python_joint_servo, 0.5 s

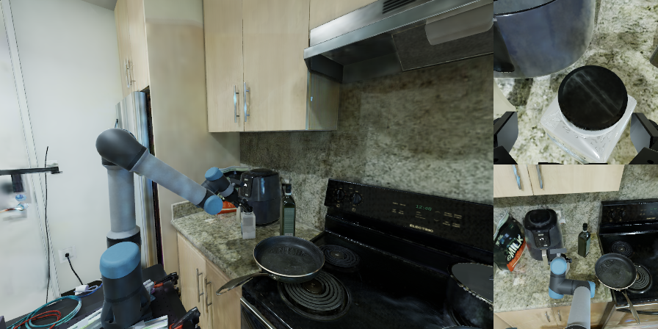R joints -189 -87 126 -168 -81 -11, 578 79 166, 64 5 -77, 8 -100 0, 85. Camera -30 -754 568, 60 78 -15, 79 -61 -1
arm.servo_j([-3.306, -1.523, 2.196, -2.924, -1.417, -0.184])
arm.gripper.move(0.085)

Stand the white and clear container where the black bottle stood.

arm.servo_j([-3.299, -1.481, 2.176, -2.950, -1.422, -0.180])
arm.gripper.move(0.035)
